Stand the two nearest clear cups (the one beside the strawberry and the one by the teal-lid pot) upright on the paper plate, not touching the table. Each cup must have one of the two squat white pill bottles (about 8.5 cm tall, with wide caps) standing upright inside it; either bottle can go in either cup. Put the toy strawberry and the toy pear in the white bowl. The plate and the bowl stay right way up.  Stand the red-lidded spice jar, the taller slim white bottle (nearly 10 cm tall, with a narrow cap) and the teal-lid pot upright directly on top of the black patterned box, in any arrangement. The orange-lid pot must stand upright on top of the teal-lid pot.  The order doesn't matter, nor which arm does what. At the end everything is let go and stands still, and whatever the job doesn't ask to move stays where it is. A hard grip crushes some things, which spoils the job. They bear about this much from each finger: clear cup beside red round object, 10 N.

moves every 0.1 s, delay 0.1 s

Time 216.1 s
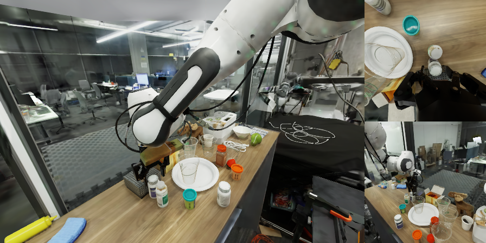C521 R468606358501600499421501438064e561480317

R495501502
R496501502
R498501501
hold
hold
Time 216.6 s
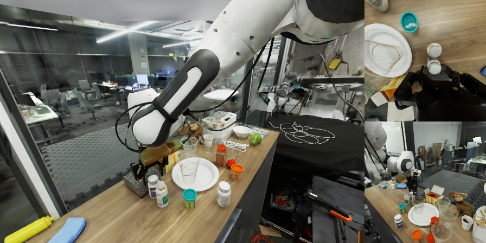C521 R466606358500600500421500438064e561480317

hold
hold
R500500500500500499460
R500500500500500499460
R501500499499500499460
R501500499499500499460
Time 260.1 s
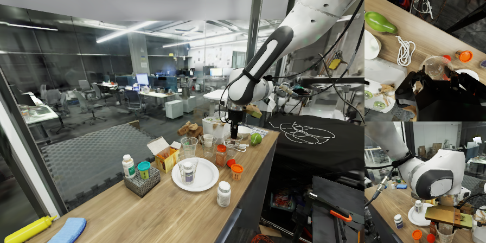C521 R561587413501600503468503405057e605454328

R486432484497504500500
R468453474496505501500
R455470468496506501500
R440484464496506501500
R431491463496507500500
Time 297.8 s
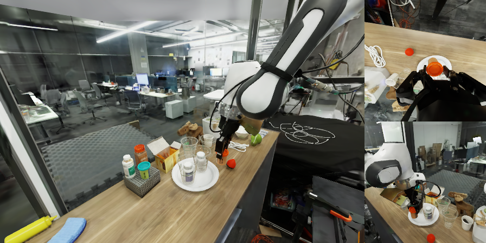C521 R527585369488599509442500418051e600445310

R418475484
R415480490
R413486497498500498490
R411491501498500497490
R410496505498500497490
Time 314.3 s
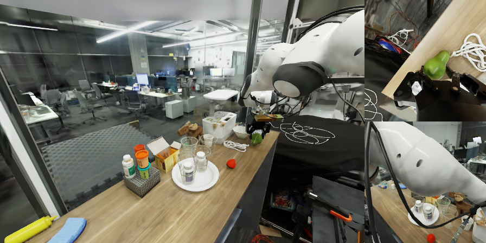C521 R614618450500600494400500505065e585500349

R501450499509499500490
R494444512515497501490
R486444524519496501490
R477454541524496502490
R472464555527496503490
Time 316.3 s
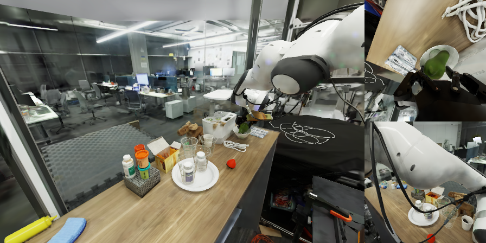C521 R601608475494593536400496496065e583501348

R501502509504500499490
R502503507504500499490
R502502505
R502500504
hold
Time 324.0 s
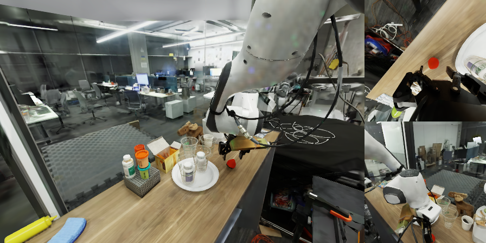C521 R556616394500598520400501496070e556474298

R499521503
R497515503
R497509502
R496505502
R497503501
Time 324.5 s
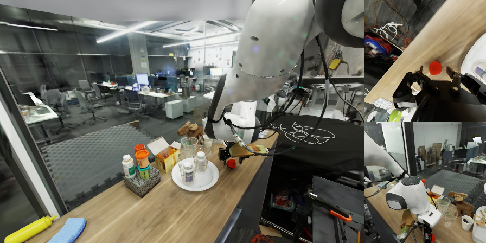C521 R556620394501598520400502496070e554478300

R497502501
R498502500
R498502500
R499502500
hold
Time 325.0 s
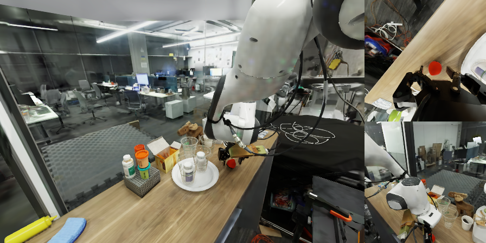C521 R556621395500598520400501496070e554479300

hold
hold
R499499499
R499499499
R499499499
R499498499
R499498499
R499498499
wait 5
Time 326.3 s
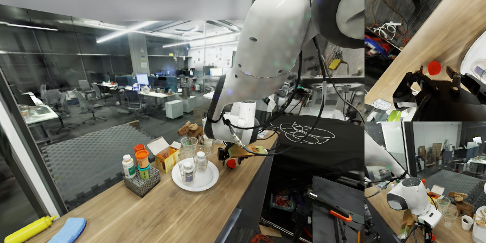C521 R555620395499598520400500496070e554479301

R502500499
R502500499
R502500499
R502500499
R502500499500500500460
R502500499500500500460
R502500499500500500460
R501500499500500500460
R500500500500500500460
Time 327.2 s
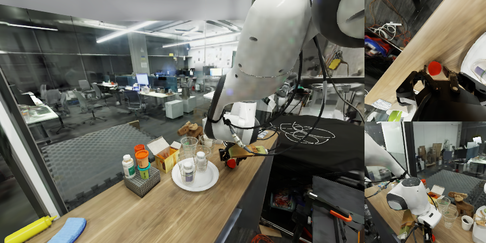C521 R556621395500598520400501496042e555478301

R499500500500500500460
R499500500500500500464
R500500500500500500464
R500500500500500500464
hold
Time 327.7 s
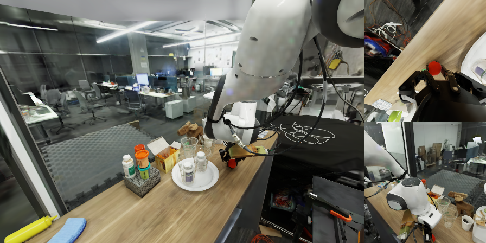C521 R555620395500598520400500496037e555477301

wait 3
R500490499
R501481498
R507469507501498500490
R513462516
R524461536501496499490
R533464551501495499490
R541471565501493499490
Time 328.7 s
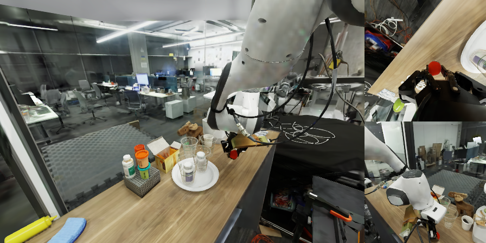C521 R563607406500597525400502493037e559473304

R544478576502492498490
R545483583502491498490
R544487586503490498490
R543493588503489497490
R543498588504489496490
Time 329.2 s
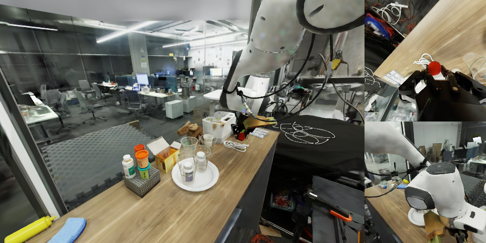C521 R580598432498595531401503485037e566474318

R540506585503490496490
R537513581502491496490
R529524570501492496490
R523532560500493496490
R513540542499494496490
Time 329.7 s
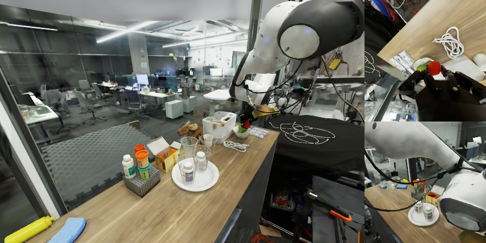C521 R598596458497593536403506477037e574482334

R504544528499495497490
R497541517498496498490
R494536512499497498490
R493529510
R494524509
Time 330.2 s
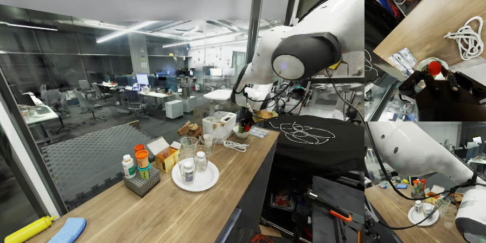C521 R600606464499594535404508474037e577491342

R495519508
R496516507
R496514506
R496513506
R496512505
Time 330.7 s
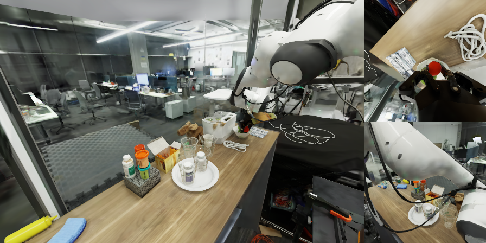C521 R600609465498594535404508474037e577495343

R498509504
R499505502
hold
hold
R500497500
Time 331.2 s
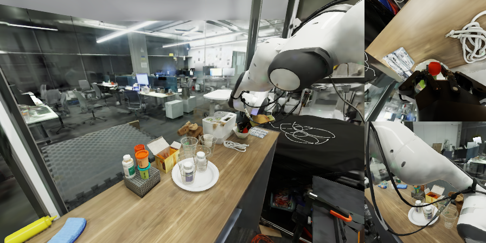C521 R599612466499594535404509473037e577497344

R500497499
R500498499
R501498498
R501498498
R501498498
R500498498
R500498498
R500498498
R500498498
R500498498
R500498498
R500499498
R500500497
R500500497
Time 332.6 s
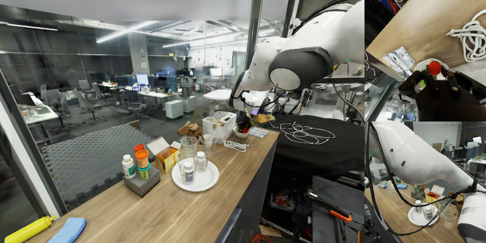C521 R599611466499593536404509473037e577497344

R500501498
R499501498
R499501499
hold
R499500499499500500514
R499500499499500500514
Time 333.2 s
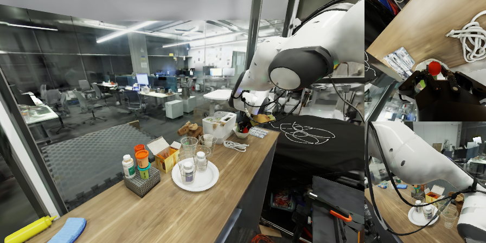C521 R599611466499593536404509473037e577497344

R499500499499500500514
R500500499499500500508
hold
hold
hold
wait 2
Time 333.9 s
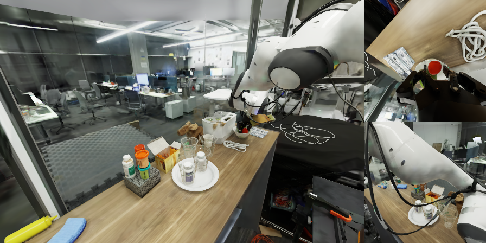C521 R599611466498594535404508473051e577497344

hold
hold
R500491497
R500482493
R500468487
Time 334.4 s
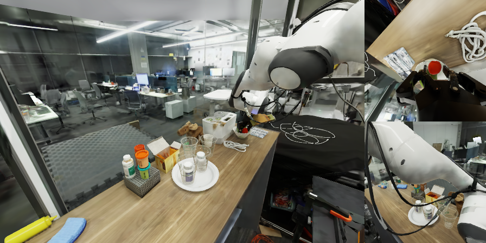C521 R600610466499594535404509473051e577494342

R500457482
R501454476
R502455471
R502464471
R502473473
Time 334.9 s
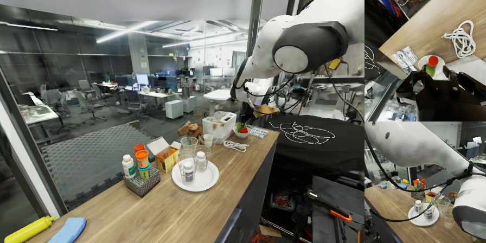C521 R600595460499594535404509474051e575485337

R502484481
R502491489
R502496496
R502497500
R501497502
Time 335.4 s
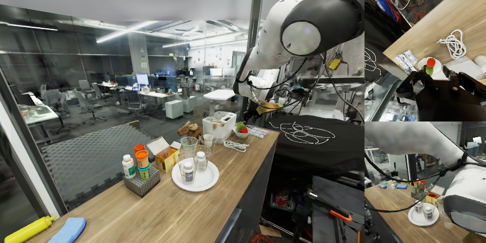C521 R600591454499594534403507475051e575478332

R500496503502498499500
R500496503
R501496503
R501497503
R501498502
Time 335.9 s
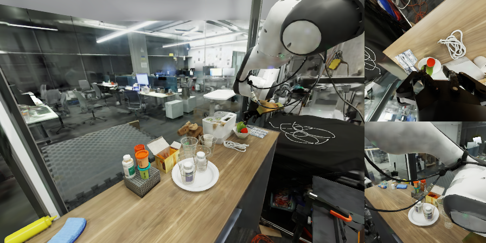C521 R600590455498594534404508473051e575478332

hold
hold
hold
hold
hold
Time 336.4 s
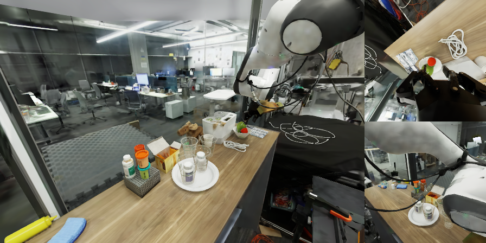C521 R601590455499594535404509473051e575478332

hold
hold
hold
hold
hold
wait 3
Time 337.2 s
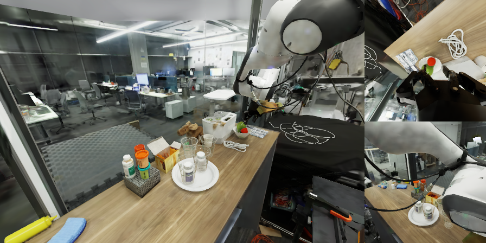C521 R600590455499594535404509474051e575478332

hold
hold
hold
hold
hold
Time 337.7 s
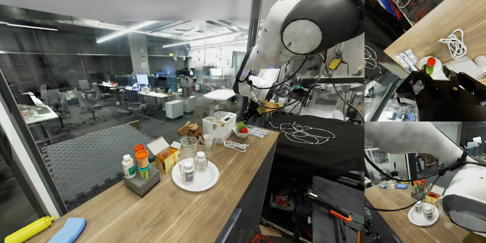C521 R600590455499594535404509474051e575478332

hold
hold
hold
hold
hold
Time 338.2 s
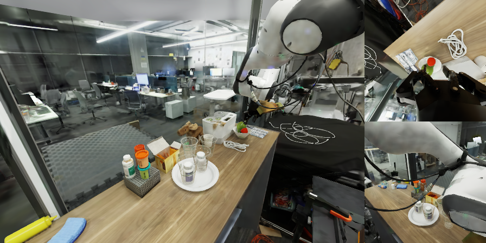C521 R600590455499594535404509474051e575478332

done
